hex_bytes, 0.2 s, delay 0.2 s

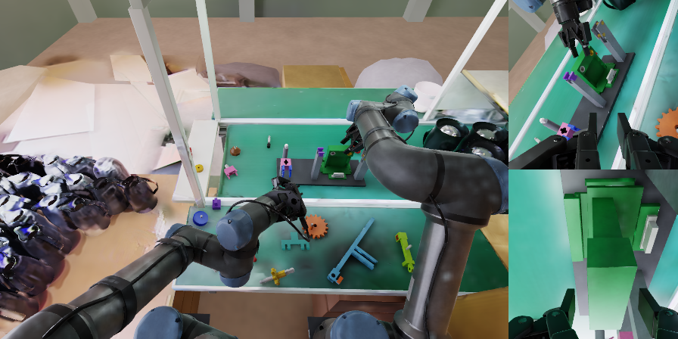R 386 780 788, -50 87 0, -3 -2 -100, 58. L 123 630 447, 57 47 67, 38 57 -73, 20. Camera 914, -1 76 65, 100 1 0

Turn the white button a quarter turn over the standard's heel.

7FE803827800800800553800800800800800800C4C
